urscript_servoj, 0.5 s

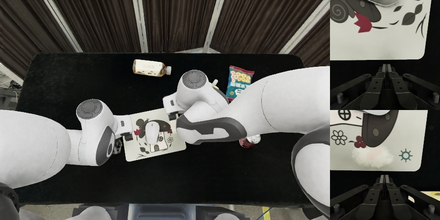R joints -22 24 38 -139 -36 155 -105, 446 -75 27, 1 1 -100, 96 28 1, 2. L joints -25 2 14 -167 -10 164 27, 312 193 28, -8 -3 -100, -96 -28 8, 2. Camera 148 -11 845, 37 2 -93, 5 -100 0
servoj([-0.3900, 0.4269, 0.6692, -2.4332, -0.6265, 2.7073, -1.8265]) # right
rq_move(248) # right
servoj([-0.4363, 0.0312, 0.2365, -2.9134, -0.1826, 2.8692, 0.4757]) # left
rq_move(250) # left

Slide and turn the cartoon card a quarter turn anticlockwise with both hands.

servoj([-0.8260, 0.0315, 1.1001, -2.5654, -0.0313, 2.5691, -2.3596]) # right
rq_move(128) # right
servoj([-0.2759, -0.3972, 0.2415, -2.9694, 0.0831, 2.5058, 0.3688]) # left
rq_move(103) # left
